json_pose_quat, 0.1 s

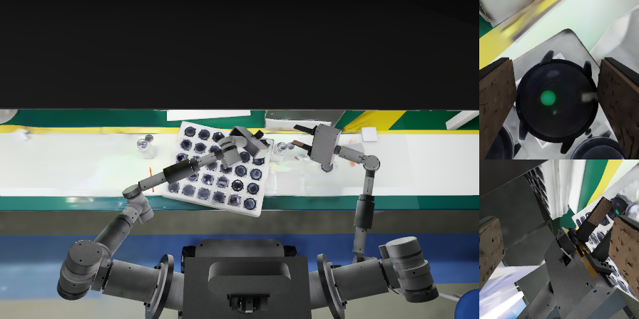R 518 -217 199, 48 82 -30, -53 0 -85, 64. L 530 -90 92, 31 -51 -80, -73 -67 14, 47. Camera 13 31 1369, 32 -2 -95, 0 -100 2
{"right": {"position": [0.518, -0.217, 0.199], "rotation": [0.591, -0.706, 0.390, -0.017], "gripper": 0.064}, "left": {"position": [0.530, -0.090, 0.092], "rotation": [0.187, 0.876, -0.363, 0.256], "gripper": 0.047}}

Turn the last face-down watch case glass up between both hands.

{"left": {"position": [0.531, -0.087, 0.115], "rotation": [0.244, 0.909, -0.246, 0.231], "gripper": 0.036}}
